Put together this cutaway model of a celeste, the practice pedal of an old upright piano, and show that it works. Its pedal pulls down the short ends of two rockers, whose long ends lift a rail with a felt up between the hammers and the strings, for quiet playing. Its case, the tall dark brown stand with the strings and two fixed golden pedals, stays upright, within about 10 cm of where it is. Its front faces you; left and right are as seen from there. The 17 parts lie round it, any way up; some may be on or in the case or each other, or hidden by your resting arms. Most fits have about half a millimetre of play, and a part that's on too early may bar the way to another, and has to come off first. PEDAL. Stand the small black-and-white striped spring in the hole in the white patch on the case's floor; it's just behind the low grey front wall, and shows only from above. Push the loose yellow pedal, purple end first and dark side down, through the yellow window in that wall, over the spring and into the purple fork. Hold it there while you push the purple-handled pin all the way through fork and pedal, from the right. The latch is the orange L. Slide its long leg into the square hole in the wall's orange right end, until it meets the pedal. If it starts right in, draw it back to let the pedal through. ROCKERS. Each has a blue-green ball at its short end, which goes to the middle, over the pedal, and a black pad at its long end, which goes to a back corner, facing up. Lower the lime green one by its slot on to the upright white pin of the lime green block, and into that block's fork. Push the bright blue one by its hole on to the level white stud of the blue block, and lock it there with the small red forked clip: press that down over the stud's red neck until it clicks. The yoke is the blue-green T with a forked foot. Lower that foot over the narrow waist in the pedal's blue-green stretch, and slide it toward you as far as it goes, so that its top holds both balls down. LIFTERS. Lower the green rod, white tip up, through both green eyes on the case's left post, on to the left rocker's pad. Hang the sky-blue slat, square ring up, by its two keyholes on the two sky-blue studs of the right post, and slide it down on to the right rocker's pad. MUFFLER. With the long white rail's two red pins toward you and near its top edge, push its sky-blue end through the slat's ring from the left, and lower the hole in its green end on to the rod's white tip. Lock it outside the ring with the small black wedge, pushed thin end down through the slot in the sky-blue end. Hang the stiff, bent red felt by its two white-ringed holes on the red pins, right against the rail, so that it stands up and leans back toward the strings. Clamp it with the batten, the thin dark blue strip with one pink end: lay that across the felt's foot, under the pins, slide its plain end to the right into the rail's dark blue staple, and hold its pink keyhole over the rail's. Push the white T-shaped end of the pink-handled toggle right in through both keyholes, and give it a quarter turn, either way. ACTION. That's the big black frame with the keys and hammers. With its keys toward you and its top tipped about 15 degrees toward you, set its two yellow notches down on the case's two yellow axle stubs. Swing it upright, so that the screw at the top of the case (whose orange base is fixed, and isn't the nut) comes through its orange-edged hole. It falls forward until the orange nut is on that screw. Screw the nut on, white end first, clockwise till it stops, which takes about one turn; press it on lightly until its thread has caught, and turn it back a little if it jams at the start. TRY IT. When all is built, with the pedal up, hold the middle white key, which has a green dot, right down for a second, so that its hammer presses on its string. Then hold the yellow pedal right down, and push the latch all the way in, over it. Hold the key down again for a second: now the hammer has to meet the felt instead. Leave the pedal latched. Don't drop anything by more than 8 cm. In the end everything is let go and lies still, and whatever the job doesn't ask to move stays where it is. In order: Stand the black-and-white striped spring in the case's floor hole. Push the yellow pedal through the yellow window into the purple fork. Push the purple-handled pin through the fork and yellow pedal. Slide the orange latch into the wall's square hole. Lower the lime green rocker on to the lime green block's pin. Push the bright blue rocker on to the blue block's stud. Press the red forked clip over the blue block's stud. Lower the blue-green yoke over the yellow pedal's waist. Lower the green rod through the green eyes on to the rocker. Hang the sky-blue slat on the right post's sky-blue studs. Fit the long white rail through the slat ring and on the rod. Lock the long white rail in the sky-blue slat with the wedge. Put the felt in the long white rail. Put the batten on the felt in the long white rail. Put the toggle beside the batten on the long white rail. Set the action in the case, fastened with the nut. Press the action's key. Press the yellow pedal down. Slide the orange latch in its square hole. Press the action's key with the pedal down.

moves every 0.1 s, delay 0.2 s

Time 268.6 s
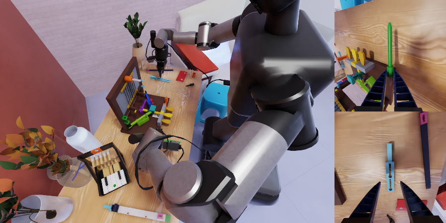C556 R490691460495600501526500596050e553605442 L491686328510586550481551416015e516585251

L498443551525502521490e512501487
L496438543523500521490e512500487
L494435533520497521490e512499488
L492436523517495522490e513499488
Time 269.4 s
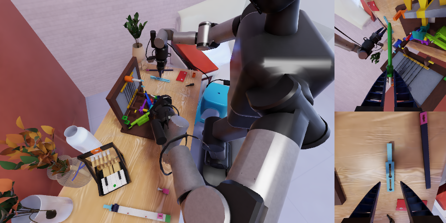C556 R490691460495600501526500596050e553605442 L486636360470534589437563454015e525585241

L495461492504490514490e509497492
L497468490501491512490e508497493
L498475490500492509490e507497494
L498482491500493507490e506498496
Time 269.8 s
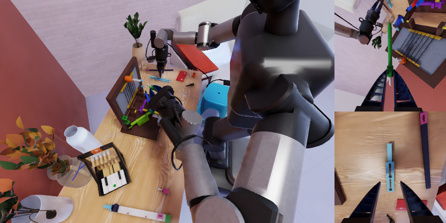C556 R490691460495600501526500596050e553605442 L483618358451519585431551449015e529584238

L499488493500495504490e504499497
L500494495499497502490e503499498
L500498497e502499498
hold
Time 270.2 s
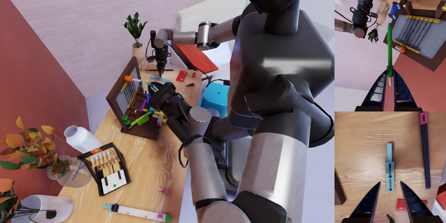C556 R490691460495600501526500596050e553605442 L482611355443514581431544443015e531583236

hold
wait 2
L497500500e500502501
L488499500500497503490e498508503
L476499499499493507490e495517508
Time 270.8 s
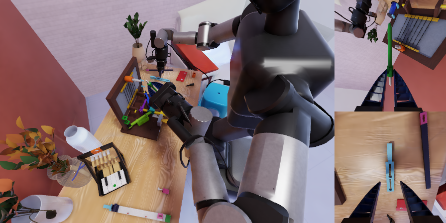C556 R490691460495600501526500596050e553605442 L482610355442514580431543442015e531583236

L467500498498489508490e493524512
L460502496497486509490e492530516
L457505494496484509490e492533520
L455510492494483507490e492535524
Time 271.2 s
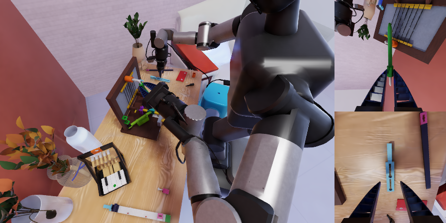C556 R490691460495600501526500596050e553605442 L471610353431510572435534432015e529590240

L458515491492482505490e494536527
L462520490490482502490e495535530
L469526491489483499490e497532531
L475528491489485497490e499529531
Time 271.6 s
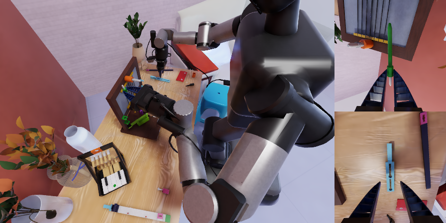C556 R490691460495600501526500596050e553605442 L453615349414509551451519415015e526604249

L483528494490487495490e500525529
L489526495491490495490e501520525
L494521498493493495490e501514519
L496513499496496497490e500508512
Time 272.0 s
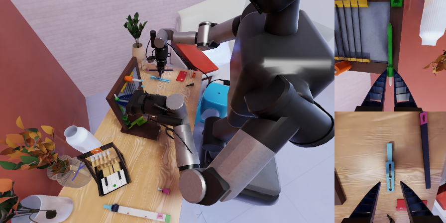C556 R490691460495600501526500596050e553605442 L444627346407520530471505404015e526615261

L499505501e500503506
hold
hold
hold
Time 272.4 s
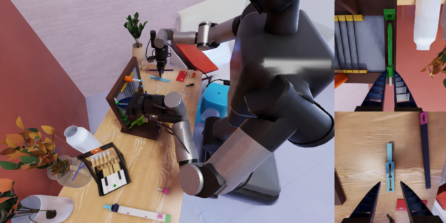C556 R490691460495600501526500596050e553605442 L443631345406525524476501403015e526618265

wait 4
L500503501500500501507
L500506501
L502509501499500501500
L502508500
L502509501
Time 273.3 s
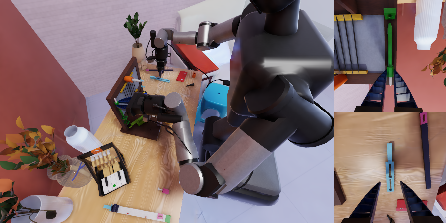C556 R490691460495600501526500596050e553605442 L442632345406523524476501403015e526619265

L501508500
L501508500
L501506500
L502506500
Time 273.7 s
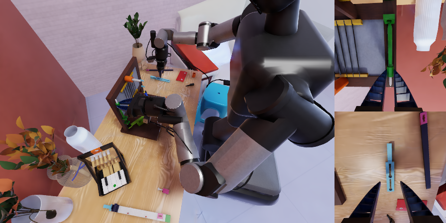C556 R490691460495600501526500596050e553605442 L442634345405522523476499403016e527620266

L502508500
L502508500
L502510500
L503511500
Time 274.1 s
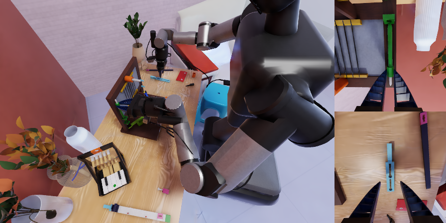C556 R490691460495600501526500596050e553605442 L442634345405521523476499403015e528620266

L503512500
L503513500
L504515500500500497500
L504515499500500497500
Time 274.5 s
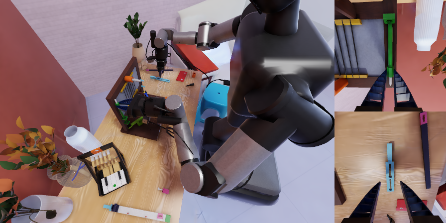C556 R490691460495600501526500596050e553605442 L442634345405520523476499403015e528620266

L504516499499500497500
L504518499499500497500
L504518499499500496500
L504516498499500496500
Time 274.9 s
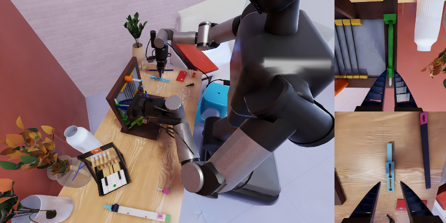C556 R490691460495600501526500596050e553605442 L442635346405520523476500403015e528621266

L504515498499500496500
L504514498499500497500
L504513498
L504512498
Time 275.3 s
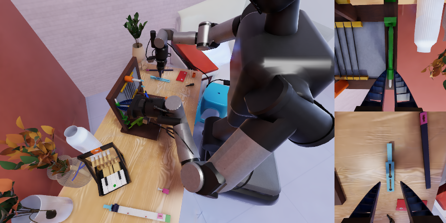C556 R490691460495600501526500596050e553605442 L442636346405520523476500403016e528621266

L504511499
L503511499
L503511499
L503510499
L503510499
L503510499
L503510499
L503509499
L503509499
L503509499
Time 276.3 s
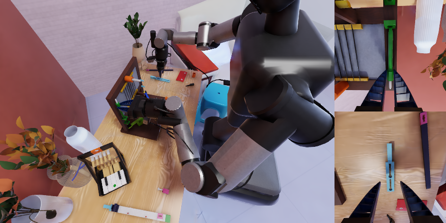C556 R490691460495600501526500596050e553605442 L442637345405521523476500403015e529621266

L503509499
L503508499
L503508499
L502508499
L502508499
L502508499
L503508499
L503507499
L503507499
L502507499
L502507500
L502507500
L502507499
L502507499
L502507500
L502507500
L502506500
L502506500
L502504500
L501502500
L501501500
L500499500500500500500
L500498499
L500497499
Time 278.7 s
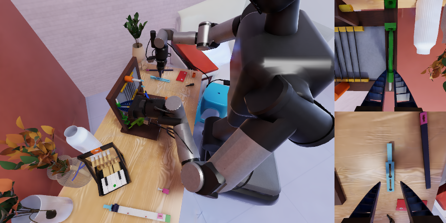C556 R490691460495600501526500596050e553605442 L442638346405522523476500403015e528621266

L502497498501500499500
L503497498501500498500
L501497498
L499496499
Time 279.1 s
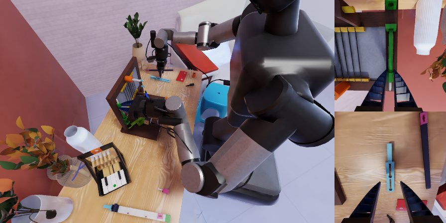C556 R490691460495600501526500596050e553605442 L443638346406523523476501403015e528621266

L499496499
L499496499
L499496499
L499497499
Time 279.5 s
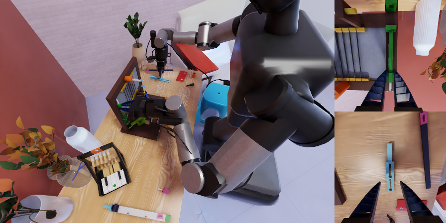C556 R490691460495600501526500596050e553605442 L444638345406525523476501403015e528621266

hold
hold
hold
hold
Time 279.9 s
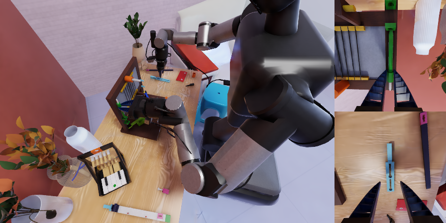C556 R490691460495600501526500596050e553605442 L443637345406524523476501403015e528620266

L499500500500500499500
L499501500
L499502500
L500503500501500499500
L500504500
L500505500
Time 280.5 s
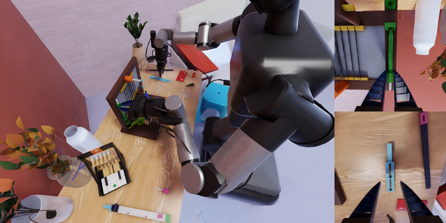C556 R490691460495600501526500596050e553605442 L443637345406525523476501403015e528620266

L500506500
L501506500
L502506501
L502506502
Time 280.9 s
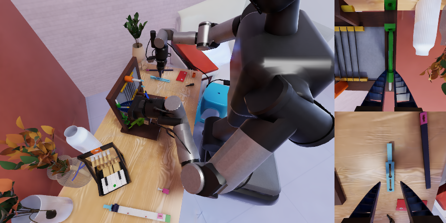C556 R490691460495600501526500596050e553605442 L443638345406525523476502403015e528620266

L501505502
L501504501
L502504501
L502504501
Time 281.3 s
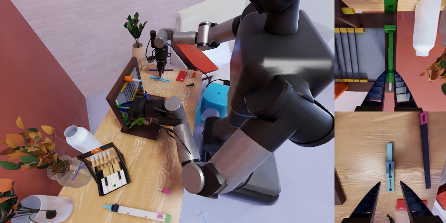C556 R490691460495600501526500596050e553605442 L443638345406525523477502403015e529621266

L501503501
L501502501
L501502501
hold
hold
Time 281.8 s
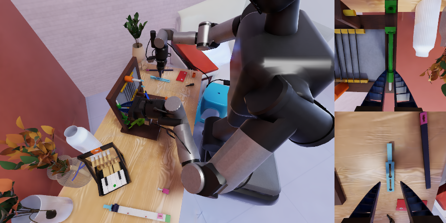C556 R490691460495600501526500596050e553605442 L443639345406525523476502403015e529621266

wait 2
L500501500500500500508
L500503500
L500504500
L500504500
